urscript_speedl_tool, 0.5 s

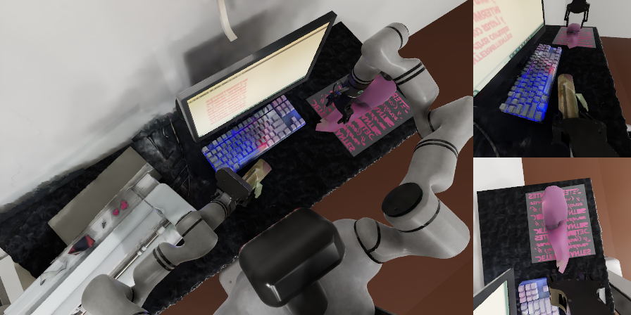R 313 821 411, -1 100 0, 45 0 -89, 63. L 18 896 176, 34 83 44, 75 4 -66, 40. Camera 934, 0 95 30, 100 0 0

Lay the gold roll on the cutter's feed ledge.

speedl(in_tool([0.000, 0.000, 0.000, 0.00, 0.00, 0.00]), a=5) # right
rq_move(0) # right
speedl(in_tool([0.003, -0.010, -0.239, -0.23, 0.15, -0.05]), a=5) # left
rq_move(255) # left
